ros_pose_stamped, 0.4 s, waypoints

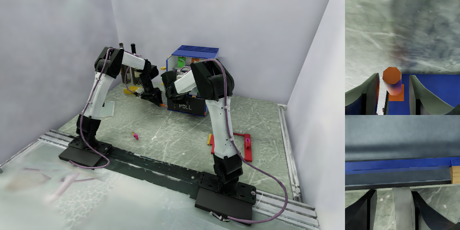R 405 -14 98, 88 -9 -47, -6 -99 9, 28. L 429 153 33, -1 -25 -97, 100 1 -1, 26. Camera -447 -266 627, 77 29 -58, 35 -94 0
right_pose: {position: {x: 0.4045, y: -0.0143, z: 0.0984}, orientation: {x: 0.857, y: -0.003, z: 0.512, w: 0.053}}
right_gripper: {position: 0.0282}
left_pose: {position: {x: 0.4289, y: 0.1530, z: 0.0326}, orientation: {x: 0.698, y: 0.705, z: -0.094, w: 0.088}}
left_gripper: {position: 0.0259}

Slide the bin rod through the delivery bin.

right_pose: {position: {x: 0.4047, y: -0.0142, z: 0.0986}, orientation: {x: 0.858, y: -0.006, z: 0.511, w: 0.055}}
right_gripper: {position: 0.0271}
left_pose: {position: {x: 0.4283, y: 0.1527, z: 0.0300}, orientation: {x: 0.699, y: 0.704, z: -0.096, w: 0.081}}
left_gripper: {position: 0.0223}
